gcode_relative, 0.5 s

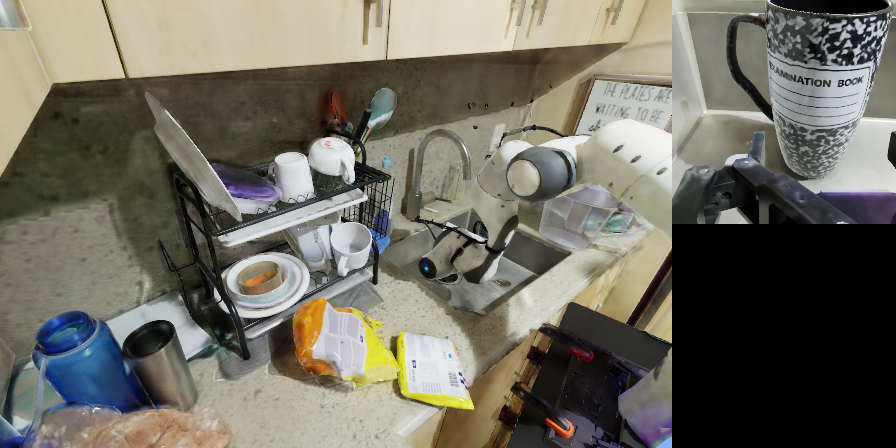R 482 -476 -74, -16 -96 -25, -99 16 1, 88. Camera 225 609 630, 57 -64 -51, -75 -66 -1

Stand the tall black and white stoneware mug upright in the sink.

G91 G1 X0.2 Y0.2 Z0.3 A-0.1 B-0.1 C-0.2 S87.8
